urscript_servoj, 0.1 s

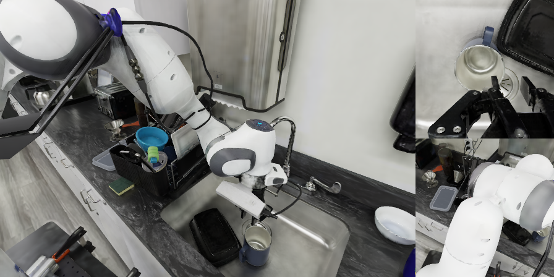R joints -14 37 -19 -112 20 146 -36, 513 -327 166, -1 0 -100, 19 98 0, 35. Camera 71 -458 740, 73 46 -51, 52 -85 -3
servoj([-0.2396, 0.6524, -0.3258, -1.9611, 0.3477, 2.5474, -0.6253])
rq_move(154)

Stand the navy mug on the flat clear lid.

servoj([-0.2473, 0.6581, -0.3194, -1.9539, 0.3503, 2.5530, -0.6284])
rq_move(151)
